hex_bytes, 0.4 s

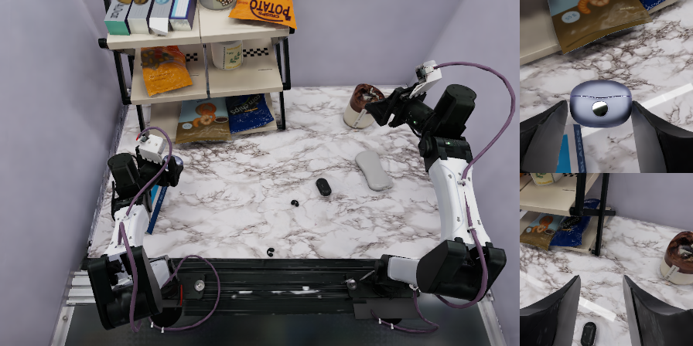R 312 622 578, -51 14 85, 85 19 49, 44. L -261 822 513, 33 33 88, 94 -3 -34, 63. Camera 959, 1 86 50, 100 -1 0

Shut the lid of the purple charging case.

8487CC7AB80F8918419246CA6686B48C476E7D7C9E
